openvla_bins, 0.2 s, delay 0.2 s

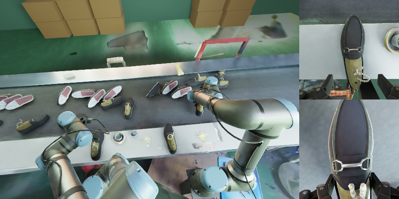R 447 61 1135, 3 63 78, 94 25 -24, 72. L -403 288 859, 3 63 78, 100 -8 2, 87. Camera 978, -3 -63 -78

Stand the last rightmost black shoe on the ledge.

93 164 86 128 116 113 93 128 128 128 128 128 128 254
